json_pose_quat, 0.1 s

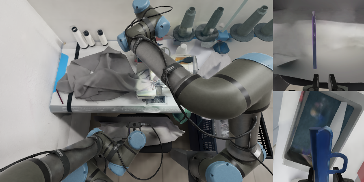R 701 -52 301, 6 -22 -97, 95 31 -2, 29. L 132 84 119, 0 14 -99, 3 -99 -14, 17. Camera 146 7 1041, 32 6 -95, 1 -100 -6
{"right": {"position": [0.701, -0.052, 0.301], "rotation": [0.089, 0.582, 0.805, -0.074], "gripper": 0.029}, "left": {"position": [0.132, 0.084, 0.119], "rotation": [0.068, -0.998, -0.016, 0.001], "gripper": 0.017}}

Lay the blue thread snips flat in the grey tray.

{"right": {"position": [0.702, -0.021, 0.266], "rotation": [0.095, 0.608, 0.784, -0.074], "gripper": 0.000}}
